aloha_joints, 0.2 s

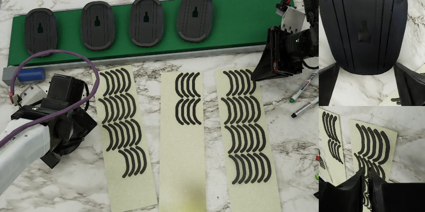R joints 9 121 89 -39 -36 12, 412 -135 58, 18 63 -75, 11 -77 -63, 8. L joints -11 84 42 -35 -23 -58, 256 300 18, 28 35 -89, 76 -64 -2, 86. Camera 4 0 852, 38 10 -92, 4 -99 -9
[-0.185, 1.468, 0.738, -0.609, -0.399, -1.016, 0.99, 0.158, 2.116, 1.561, -0.685, -0.633, 0.209, 0.09]

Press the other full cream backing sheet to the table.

[-0.194, 1.461, 0.749, -0.635, -0.389, -1.019, 1.00, 0.167, 2.171, 1.493, -0.570, -0.634, 0.210, 0.00]
